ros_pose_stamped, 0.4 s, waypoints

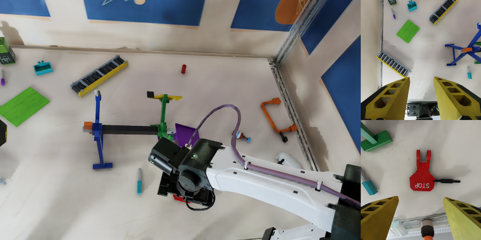R 166 -105 53, 4 -2 -100, -27 -96 1, 83. L 253 316 241, 47 0 -88, 0 -100 0, 42. Camera -1 -2 699, 53 -14 -84, -8 -99 12
right_pose: {position: {x: 0.1661, y: -0.1047, z: 0.0533}, orientation: {x: 0.991, y: -0.135, z: 0.021, w: 0.009}}
right_gripper: {position: 0.0827}
left_pose: {position: {x: 0.2534, y: 0.3159, z: 0.2408}, orientation: {x: 0.970, y: 0.001, z: 0.242, w: 0.000}}
left_gripper: {position: 0.0416}

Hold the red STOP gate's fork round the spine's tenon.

right_pose: {position: {x: 0.1719, y: -0.1073, z: 0.0553}, orientation: {x: 0.989, y: -0.144, z: 0.036, w: 0.012}}
right_gripper: {position: 0.0838}
left_pose: {position: {x: 0.2536, y: 0.3159, z: 0.2408}, orientation: {x: 0.970, y: 0.001, z: 0.243, w: 0.000}}
left_gripper: {position: 0.0417}
